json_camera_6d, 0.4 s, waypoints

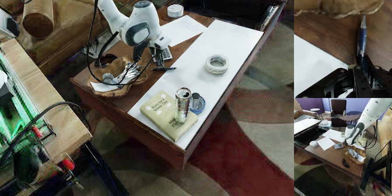R 80 -156 1003, 28 60 75, 4 -79 61, 8. Camera 716, -10 -61 -79
{"arm": {"position": [0.080, -0.156, 1.003], "rotation": [-0.959, 0.142, 0.244, 0.038, -0.791, 0.611], "gripper": 0.008}}

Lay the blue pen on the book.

{"arm": {"position": [0.070, -0.182, 0.920], "rotation": [-0.956, 0.084, 0.282, 0.108, -0.793, 0.600], "gripper": 0.000}}
